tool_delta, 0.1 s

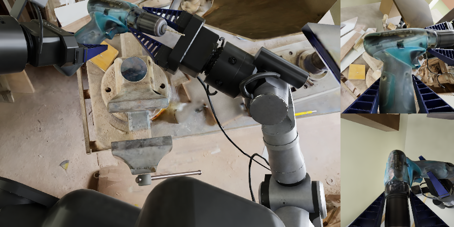R -2 498 296, -87 6 49, -48 10 -87, 47. L -93 540 269, 69 59 43, 71 -44 -55, 57. Camera 859, 11 97 23, 99 -11 0

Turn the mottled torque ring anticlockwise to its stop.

R500501501496500490493 L500500500500500500459
